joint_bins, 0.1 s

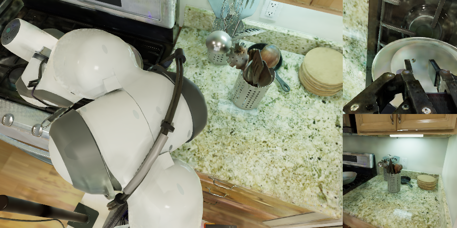R joints 15 21 43 -116 -43 121 65, 396 429 162, 28 -23 -93, -26 92 -31, 30. Camera 43 -2 964, 39 16 -91, 39 -92 0

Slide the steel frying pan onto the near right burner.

135 136 127 138 125 121 121 86
